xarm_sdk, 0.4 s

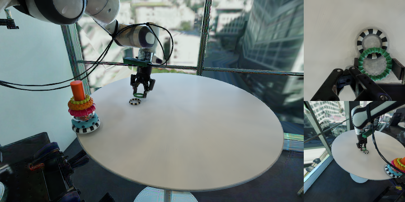R 632 194 25, -35 -12 -93, -29 96 -2, 62. Camera 213 -453 415, 54 69 -48, 79 -61 0
arm.set_servo_cartesian([632.3, 193.8, 25.3, -178.9, -21.7, -163.8])
arm.set_gripper_position(602)

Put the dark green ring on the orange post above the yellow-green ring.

arm.set_servo_cartesian([564.5, 179.7, 111.9, -179.0, -19.1, -164.0])
arm.set_gripper_position(207)
